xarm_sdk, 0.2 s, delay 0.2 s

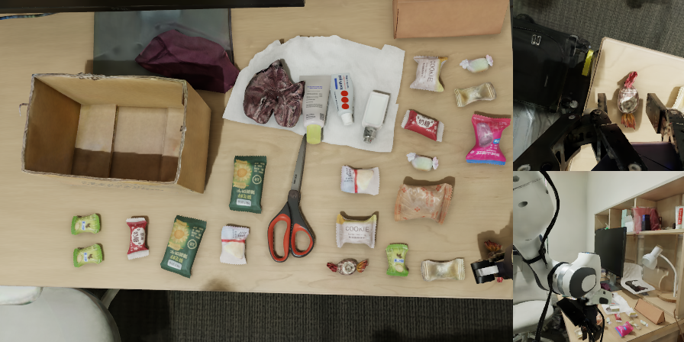R 440 -106 34, -2 -1 -100, -9 100 -1, 43. Camera 469 132 868, 19 12 -97, -14 -98 -15
arm.set_servo_cartesian([440.3, -106.3, 33.9, -179.7, -1.0, -174.7])
arm.set_gripper_position(417)

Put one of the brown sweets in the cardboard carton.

arm.set_servo_cartesian([447.8, -102.7, 20.1, -180.3, 0.5, -175.7])
arm.set_gripper_position(422)
